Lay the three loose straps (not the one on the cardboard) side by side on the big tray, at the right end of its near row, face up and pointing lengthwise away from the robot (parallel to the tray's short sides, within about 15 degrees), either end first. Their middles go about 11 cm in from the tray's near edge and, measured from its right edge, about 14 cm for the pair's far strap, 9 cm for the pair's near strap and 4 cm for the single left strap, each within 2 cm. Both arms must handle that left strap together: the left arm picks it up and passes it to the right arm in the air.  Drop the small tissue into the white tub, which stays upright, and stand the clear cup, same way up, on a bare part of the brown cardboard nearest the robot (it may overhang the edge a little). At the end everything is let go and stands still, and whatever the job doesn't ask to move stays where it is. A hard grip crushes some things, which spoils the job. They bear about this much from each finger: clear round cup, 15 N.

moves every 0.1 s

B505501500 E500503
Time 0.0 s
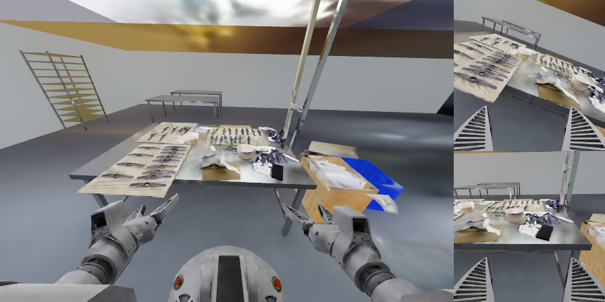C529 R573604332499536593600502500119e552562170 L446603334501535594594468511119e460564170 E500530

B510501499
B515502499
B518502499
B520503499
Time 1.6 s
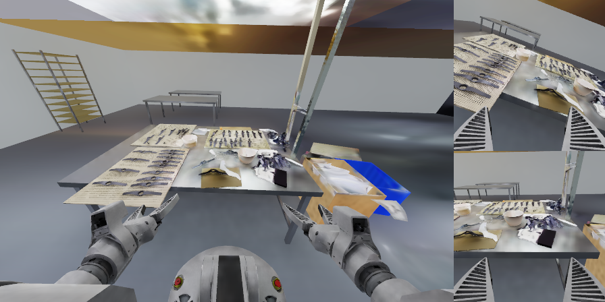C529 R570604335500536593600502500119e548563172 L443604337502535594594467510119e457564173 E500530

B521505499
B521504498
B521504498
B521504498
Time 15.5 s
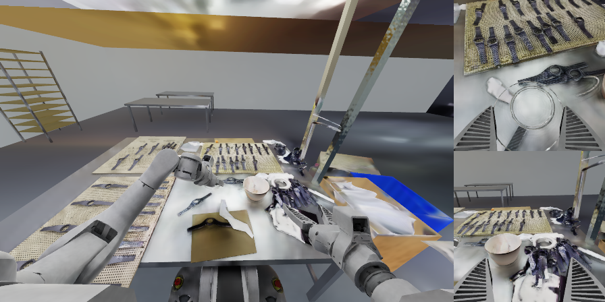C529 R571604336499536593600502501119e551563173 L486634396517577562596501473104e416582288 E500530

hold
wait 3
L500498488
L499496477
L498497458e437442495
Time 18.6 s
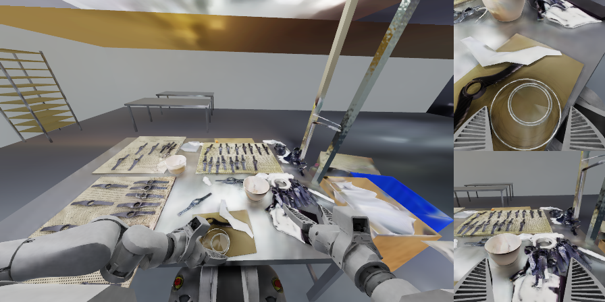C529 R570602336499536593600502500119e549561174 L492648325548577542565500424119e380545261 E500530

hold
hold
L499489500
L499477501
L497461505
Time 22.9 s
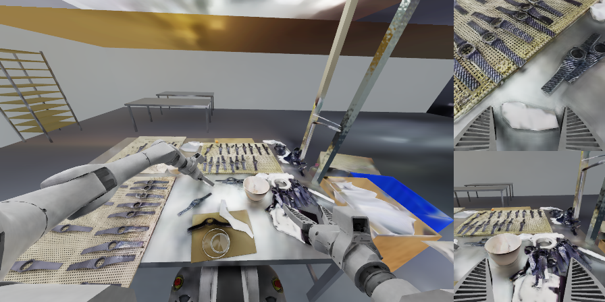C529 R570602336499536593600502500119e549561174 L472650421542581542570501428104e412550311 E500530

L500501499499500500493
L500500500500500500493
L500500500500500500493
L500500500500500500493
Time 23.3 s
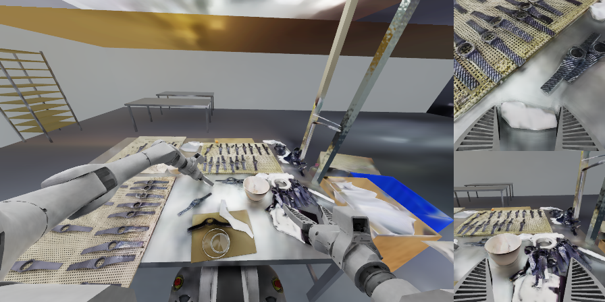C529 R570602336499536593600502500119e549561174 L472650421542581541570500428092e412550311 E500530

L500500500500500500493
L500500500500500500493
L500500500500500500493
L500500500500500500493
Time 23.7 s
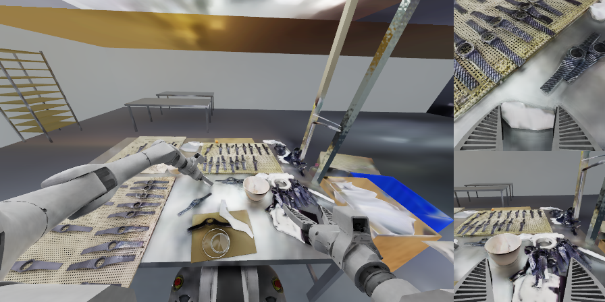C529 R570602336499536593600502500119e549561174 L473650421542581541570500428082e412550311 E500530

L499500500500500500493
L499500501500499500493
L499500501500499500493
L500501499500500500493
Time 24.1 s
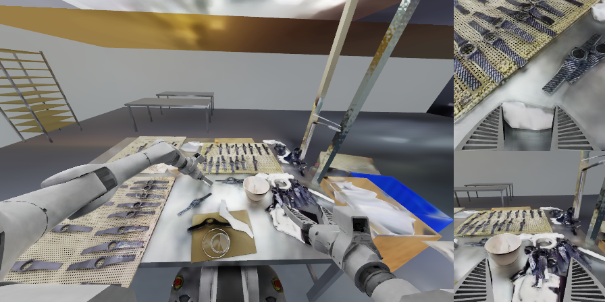C529 R570602336499536593600502500119e549561174 L472649421542581542570501429078e412550311 E500530

L501501498500500500495
L501501499500500500495
L500501500500500500507
hold
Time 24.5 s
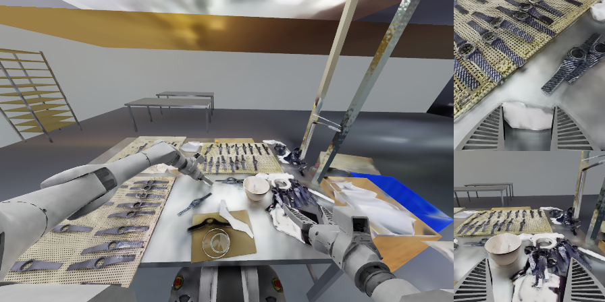C529 R570602336499536593600502500119e549561174 L472650421542581542570501429077e411550311 E500530

L498490499
L497479499
L487465498500498499500
L477455498501495499500
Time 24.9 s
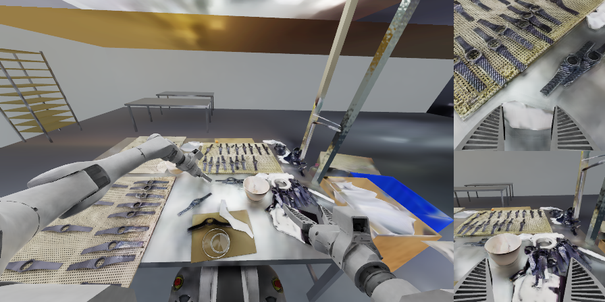C529 R570602336499536593600502500119e549561174 L471643420542581542571500429077e408548310 E500530

L462462508504486499500
L454473518506478498500
L454488516505475498500e491527478
L458493515504475497500e499532482
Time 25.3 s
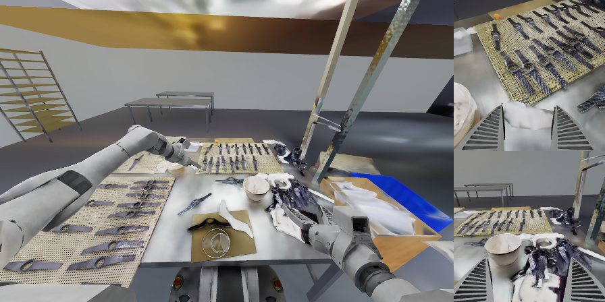C529 R570602336499536593600502500119e549561174 L452626429530574560588503452077e400550301 E500530

L468498512503478497500
L472497512504480497500
L483497509503486497500
L491501505501492498500
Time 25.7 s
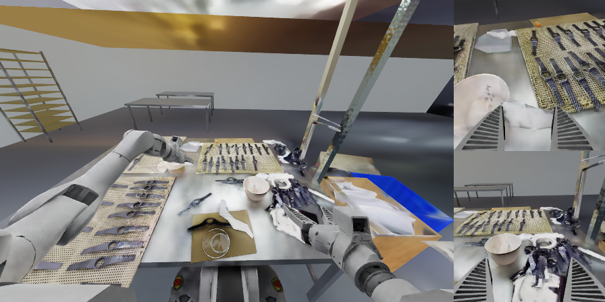C529 R570602336499536593600502500119e549561174 L439623435513569571598501481077e402561297 E500530

L497500502500496499500
hold
L502501499
hold
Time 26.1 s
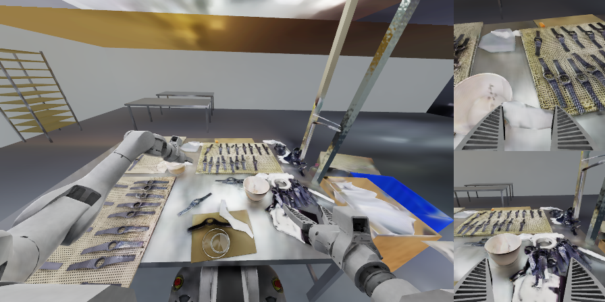C529 R570602336499536593600502500119e549561174 L438623435512569571599500483077e403562298 E500530

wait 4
L492501506501499500500
L484502512502498500500
L468501522504496500500
L458500530505494500500
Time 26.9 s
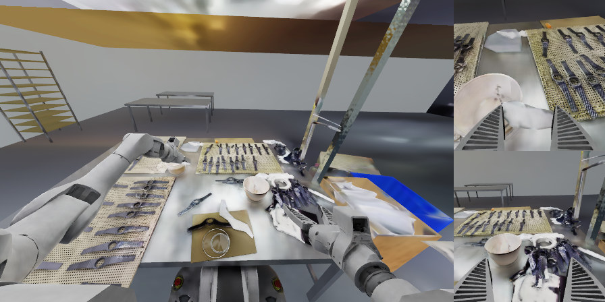C529 R570602336499536593600502500119e549561174 L430625440510568573599500487077e403560299 E500530

L455499531504494500500
L459498530504495499500
L469495524504496500500
L480495517503497500500
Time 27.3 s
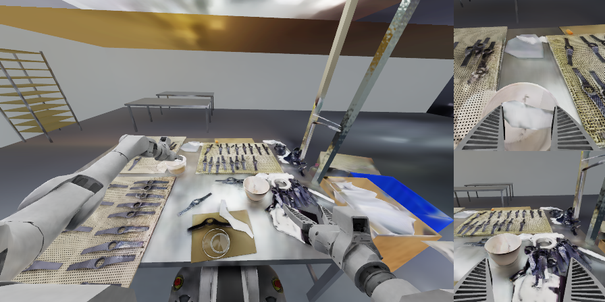C529 R570602336499536593600502500119e549561174 L416627450505565576600500494077e404555303 E500530

L492495510502499500540
L497495505501500500540
L500496503501500500527
L499497503501500500508
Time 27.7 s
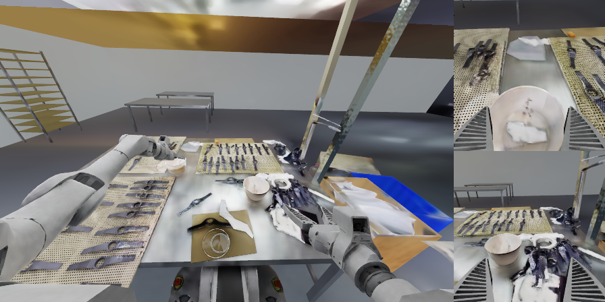C529 R570602336499536593600502500119e549561174 L415626451505565576600500494117e405554304 E500530

L499497502
L499497502
L500497502
L500498502
hold
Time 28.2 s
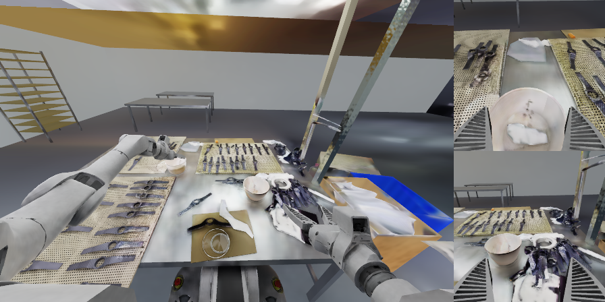C529 R570602336499536593600502500119e549561174 L415626451505564577600500494119e405554304 E500530

hold
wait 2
R496500506499495499495 L506500489500503501495
R492500511497490499495 L512500478499507501495
R485498521495482498490 L519505458497512501490
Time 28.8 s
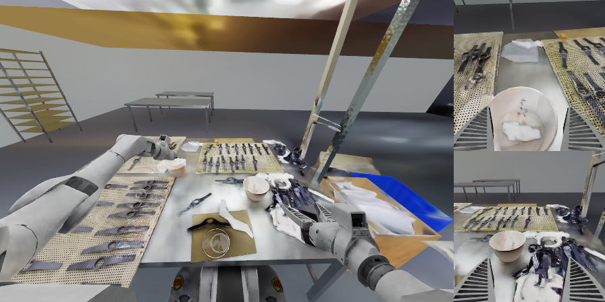C529 R568604339490540591599501510112e555570180 L419623447510564577599500487112e401555299 E500530

R481497529494477497490 L523505446497515501490
R477494534495474497490 L526509437496517501490
R475494534495473496490 L527512434496517502490
R473497532494473495490 L527514433496517502490
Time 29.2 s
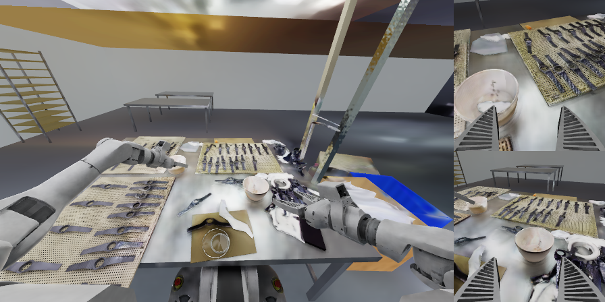C529 R559604348464548580591501541096e579592206 L430623427525565572594500467097e391556286 E500530

R471498529494473494490e580500588 L529516433496517502490
R466500525495473493490e571484581 L528517435496516503490e484495465
R462503522495473492490 L529518435496515503490e487495468
R458503519496473491490 L531524433495515503490
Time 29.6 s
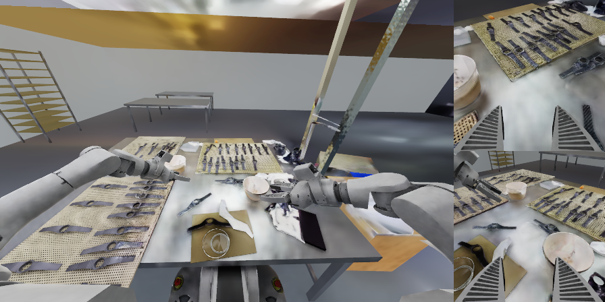C529 R543606356441558556569501573079e606589238 L442627403538569562584502446080e384553272 E500530

R457500520497473491490 L531525434495515502490
R458498519498475492490 L528523440496513502490
R463495522499478493490 L526522444496512502490
R474491520501484495492 L520517457497509502490e498501485
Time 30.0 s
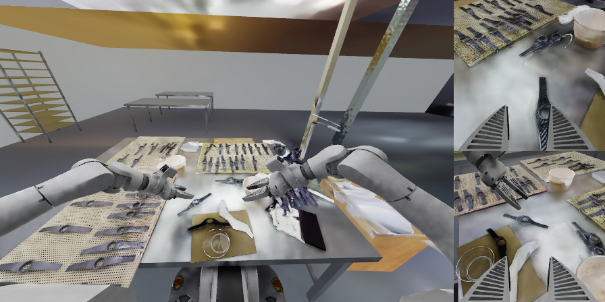C529 R522611360431569524535503594060e614577269 L454635378547573550571502430061e380548263 E500530

R486487520503490497500 L513512471498506501491e500506489
R493492511502495499500 L507510482497503500495
R498494506 L502506492
R499498501 L499502498
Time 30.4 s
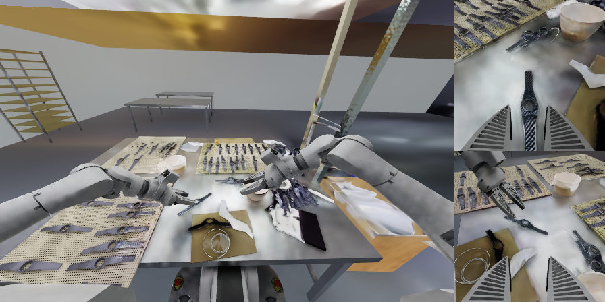C529 R519608364431569521529500596058e613574278 L457637372549574546568500427054e380549260 E500530

L499501499
L499501499
L499502499
hold
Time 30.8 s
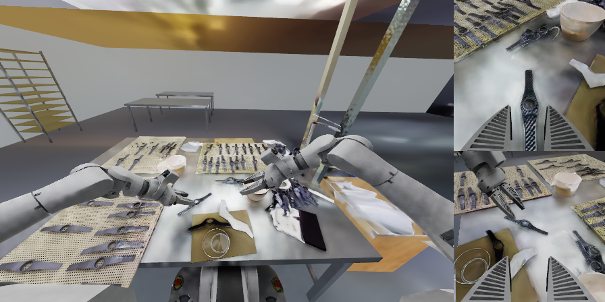C529 R519608364431569521529500596058e613574278 L457638372549574546568500427054e380550261 E500530

hold
hold
L505507504
L510515509500498500500
L511516513
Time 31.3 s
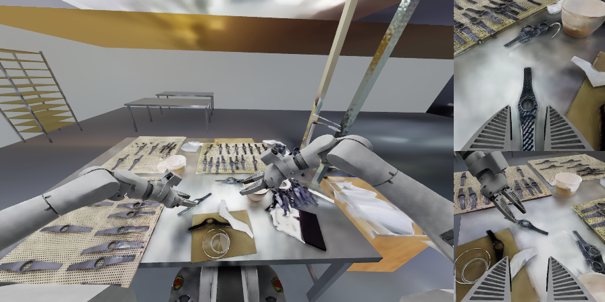C529 R519608364431569521529500596058e613574278 L459643373548575546569500428054e382553263 E500530

L511517513
L506515509501499500493
L502511507502499499493
L501506504501500499486
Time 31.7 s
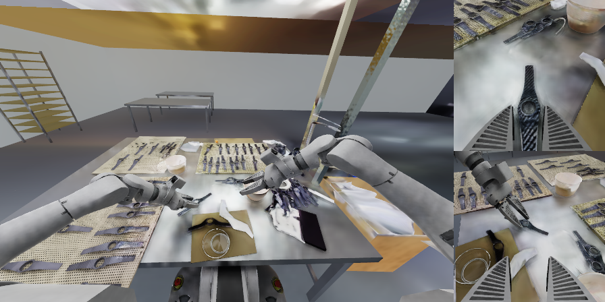C529 R519608364431569521529500596058e613574278 L461649376548574547570500428043e384558265 E500530

L501502501500500500486
L501499501500500500486
L501500500500500500486
L500500500500500500486
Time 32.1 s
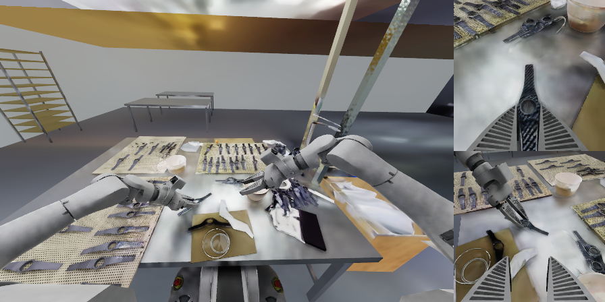C529 R519608364431569521529500596058e613574278 L461649376548574547570500428032e384558265 E500530

L500500500500500500486
L500486500500500500493
L500472500500500500493
L500457500501500500493
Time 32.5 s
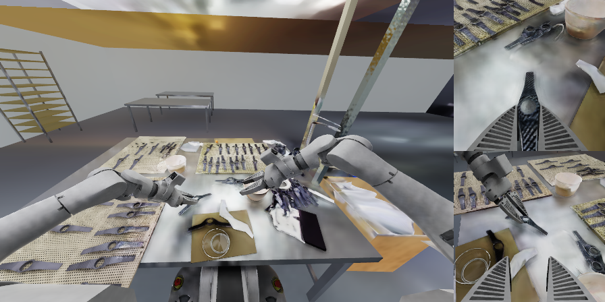C529 R519608364431569521529500596058e613574278 L461641376548574547570500429031e383555265 E500530

L500449499500501500490e495486498
L508460494500512501490
L518470490500521500490
L517475496502526500490
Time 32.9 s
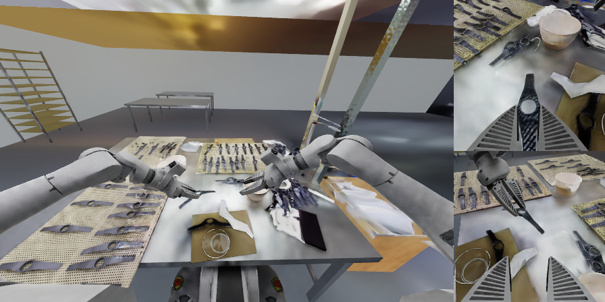C529 R519608364431569521529500596058e613574278 L466629372555575537558498418031e381548268 E500530

L518480499503528501490
R488504501500497498500 L519480501503528500490
R475508502499493497500 L522478501503528499490
R460507506500489497500 L522479501503527499490
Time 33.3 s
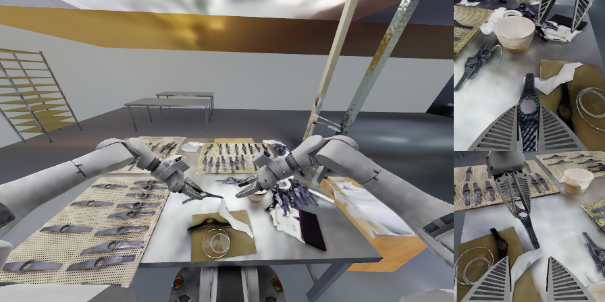C529 R512613363432572514522501598058e609574283 L474625367565575509516498401031e386546282 E500530

R452507509501487496500 L522482500503526499490
R458500509501489498500 L518485501503519498490
R470496509501493499500 L513488502502512498490e510489522
R485497506501497500500e494491514 L506495501501506500490e504488512
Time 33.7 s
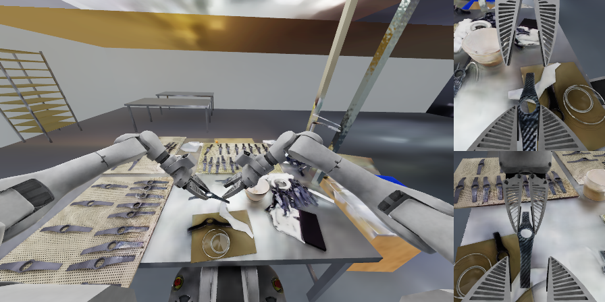C529 R499616365434575506509501600058e600573295 L480623365567574494492498400031e391546292 E500530

R494496503e502493506 L501491507
R502497504 L500496504
R501499502
hold
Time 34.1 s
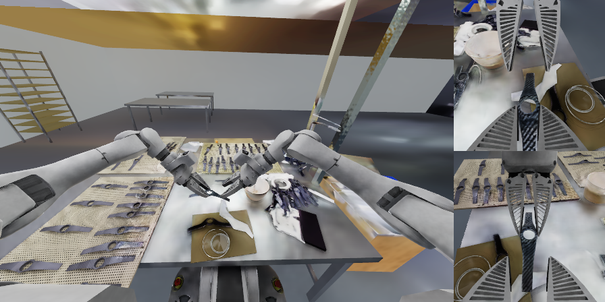C529 R497615365433574505508500600058e600572296 L480620366567574494491500400031e391544293 E500530

hold
B500501505
B500501511
B500501516
B500500518
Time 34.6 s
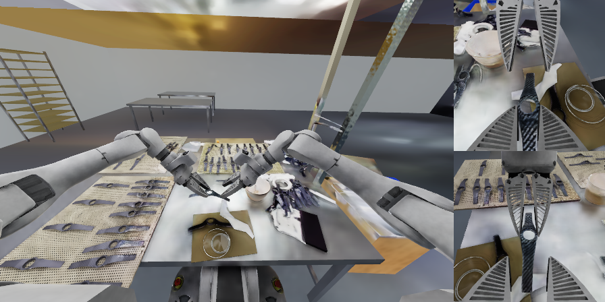C529 R499617364433574505507500600058e602574296 L482623365567574495492500400031e393546292 E500530

B500500519
B500500520
B500499520
B500499520
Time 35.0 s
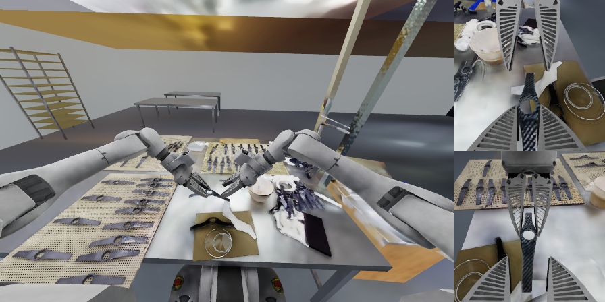C529 R499617364433574505508500600058e602574296 L482623365567574495492500400031e393546292 E500530

B500499520
B500499520
B500498520
B500498519
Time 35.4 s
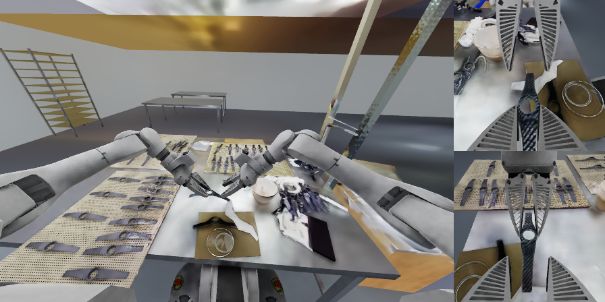C530 R496619364433574505507500600058e599576295 L478624365567574495492500400031e390548291 E500530

B499498519
B499498519
B499497520
B499497520
